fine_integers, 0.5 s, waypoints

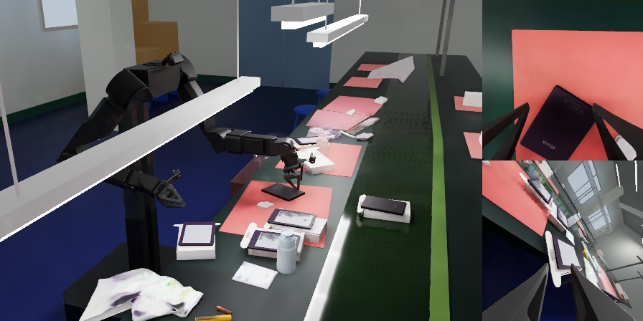R 254 -286 91, 95 -23 -20, 1 -63 78, 35. L 592 130 55, 34 6 -94, 13 -99 -1, 99. Camera 1007 -1658 821, -33 88 -34, 94 35 0
25356,-28573,9058,18954,6650,13777,3534,59201,13040,5453,-30513,-2010,-5414,9908

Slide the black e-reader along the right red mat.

24024,-29051,7667,18266,7241,13279,3007,60104,12118,2048,-30575,-2072,-4776,9908
